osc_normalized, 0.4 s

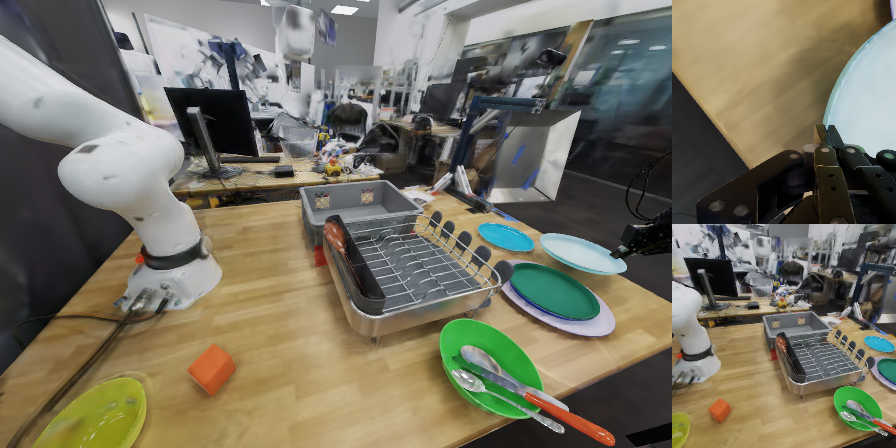R 484 -376 77, 19 38 -91, 45 78 42, 3. Camera 272 552 469, 80 -25 -55, -28 -96 2

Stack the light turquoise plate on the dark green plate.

[-0.102, 0.278, 0.000, 0.006, -0.006, 0.052, 1.00]
